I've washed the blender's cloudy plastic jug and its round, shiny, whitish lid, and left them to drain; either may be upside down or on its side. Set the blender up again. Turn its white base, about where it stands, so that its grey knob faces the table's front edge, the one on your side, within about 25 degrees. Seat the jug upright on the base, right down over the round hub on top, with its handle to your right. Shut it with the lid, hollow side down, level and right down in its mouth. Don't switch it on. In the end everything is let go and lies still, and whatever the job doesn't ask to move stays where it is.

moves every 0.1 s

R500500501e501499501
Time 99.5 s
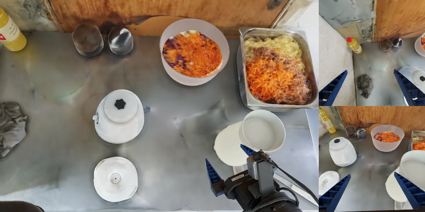C569 R549654278468558575593503537101e549631167 L390594347507582557599500488101e375557249

R499499503499499500500e505497503
R497498507497499501500e510493507
R496497511496499502500e515489511
R495497514496498501500e518486515
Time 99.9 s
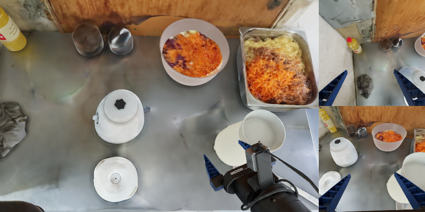C569 R547653281466560572592506539101e553628171 L390594347507582557599500488101e375557249

R493496517495497502500e521483519
R491496520493497502500e524479525
R488495522492497501500e525476529
R485496524491497501500e524474533
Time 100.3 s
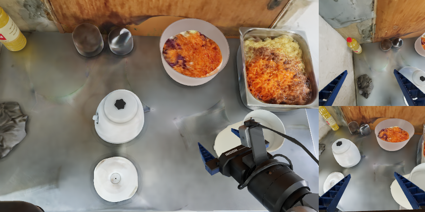C569 R542652289462567564590512541101e562619182 L390594347507582557599500488101e375557249

R483496526491497500500e522471538
R480496527490497500500e519469542
R477497527489498499500e516467546
R474498528490498498500e511466549
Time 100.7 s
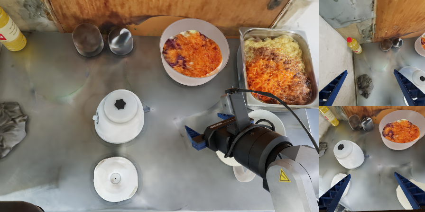C569 R533651300461576552589518541101e568606200 L390594347507582557599500488101e375557249

R471500527490498497500e506465551
R469502526489499497500e500465554
R466503524489500496500e494466555
R464504523490500495500e488467555
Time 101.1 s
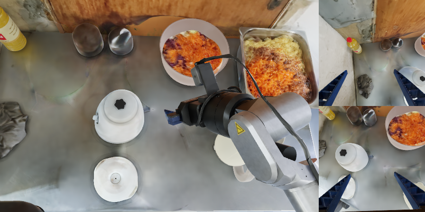C569 R520651310465585539591520538101e566592221 L390594347507582557599500488101e375557249

R463507520490500494500e482470554
R462511517490501494500e476472553
R462509516492501493500e471473549
R461509514494501492500e468477545
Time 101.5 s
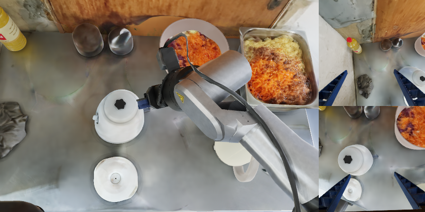C569 R504655316475593528593515533101e556581242 L390594347507582557599500488101e375557249

R462512511494501492500e465481542
R464513508495501493500e464484537
R466514506496501494500e464487532
R469513504497501494500e464489528
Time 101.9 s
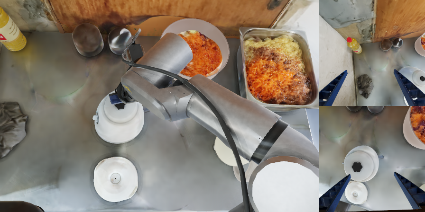C569 R489661318485596522595508530101e541574256 L390594347507582557599500488101e375557249

R472513502497501494500e466492524
R475512501498501494500e469494520
R479511500499501495500e473496516
R484509500499500496500e479498511
